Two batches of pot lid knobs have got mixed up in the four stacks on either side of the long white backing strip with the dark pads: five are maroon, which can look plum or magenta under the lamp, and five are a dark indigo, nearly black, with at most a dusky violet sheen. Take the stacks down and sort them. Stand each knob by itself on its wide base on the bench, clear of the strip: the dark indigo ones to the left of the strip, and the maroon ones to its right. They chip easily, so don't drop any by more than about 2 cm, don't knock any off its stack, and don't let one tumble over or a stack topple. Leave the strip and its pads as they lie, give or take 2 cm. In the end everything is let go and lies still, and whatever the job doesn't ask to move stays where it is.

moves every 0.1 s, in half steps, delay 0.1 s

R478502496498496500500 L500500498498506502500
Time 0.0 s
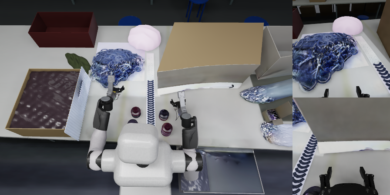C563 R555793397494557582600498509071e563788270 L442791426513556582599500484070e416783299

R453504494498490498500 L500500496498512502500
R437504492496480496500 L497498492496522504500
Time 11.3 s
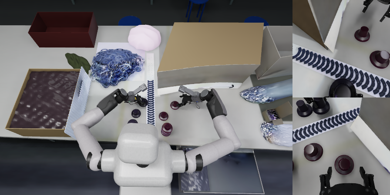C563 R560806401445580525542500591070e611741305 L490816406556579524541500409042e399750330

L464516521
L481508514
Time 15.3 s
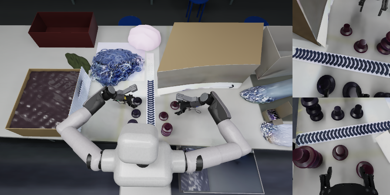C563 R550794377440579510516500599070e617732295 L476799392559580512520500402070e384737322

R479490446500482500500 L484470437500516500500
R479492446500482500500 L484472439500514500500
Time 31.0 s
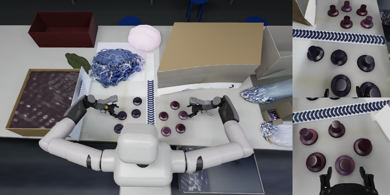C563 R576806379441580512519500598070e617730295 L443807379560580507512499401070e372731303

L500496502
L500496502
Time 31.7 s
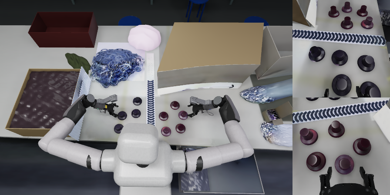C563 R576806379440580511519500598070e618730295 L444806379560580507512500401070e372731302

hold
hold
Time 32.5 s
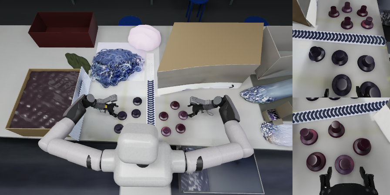C563 R576806379440580511519500598070e618730295 L444806379560580507512500401070e372731302

hold
hold
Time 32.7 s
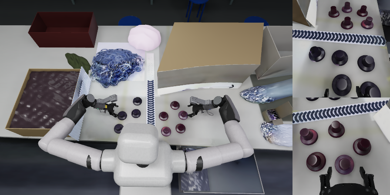C563 R576806379440580511519500598070e618730295 L444806379560580507512500401070e372731302

done
